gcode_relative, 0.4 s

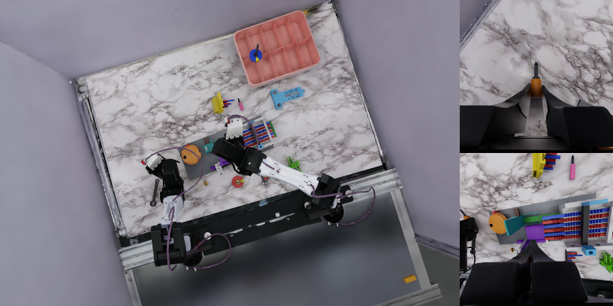R 322 27 141, 54 12 -83, -6 -98 -18, 0. L 358 327 24, 72 44 -53, 52 -85 0, 21. Camera 228 49 1462, 5 -1 -100, -29 -96 0

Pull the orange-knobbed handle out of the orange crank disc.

T2 G91 G1 X0.4 Y-0.4 Z-0.1 A0.0 B0.0 C0.0 S0.0
